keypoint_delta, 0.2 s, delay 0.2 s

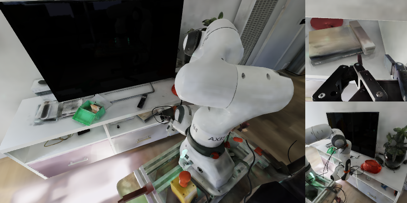R 97 811 715, -34 48 81, 92 -3 40, 47. Camera 898, 0 68 73, 100 0 0

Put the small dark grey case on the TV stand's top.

R491535489508491513521495504
